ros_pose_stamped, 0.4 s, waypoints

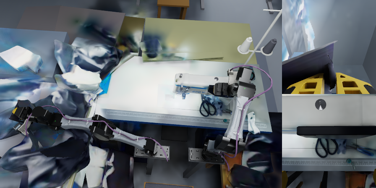R 275 -204 326, 49 1 -87, 2 -100 0, 93. L 86 901 260, 13 99 3, -4 -2 100, 9. Camera -347 198 1369, 47 4 -88, 8 -100 0
right_pose: {position: {x: 0.2751, y: -0.2043, z: 0.3261}, orientation: {x: -0.967, y: -0.008, z: -0.256, w: 0.003}}
right_gripper: {position: 0.0930}
left_pose: {position: {x: 0.0858, y: 0.9008, z: 0.2599}, orientation: {x: 0.033, y: 0.696, z: 0.714, w: 0.061}}
left_gripper: {position: 0.0086}

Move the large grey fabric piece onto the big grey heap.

right_pose: {position: {x: 0.2751, y: -0.2043, z: 0.3262}, orientation: {x: -0.967, y: -0.009, z: -0.256, w: 0.003}}
left_pose: {position: {x: 0.0848, y: 0.9061, z: 0.2281}, orientation: {x: 0.038, y: 0.715, z: 0.696, w: 0.048}}
left_gripper: {position: 0.0000}
